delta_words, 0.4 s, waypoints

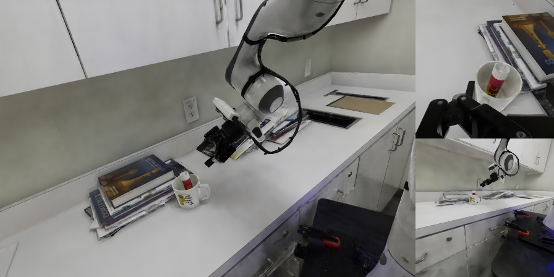R -73 365 617, -83 52 -20, -29 -9 95, 88. Camera 534, -6 43 90, 99 14 0

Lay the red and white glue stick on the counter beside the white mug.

R left 22 down 17 away 17 tipnear 5 cw 11 tipleft 1
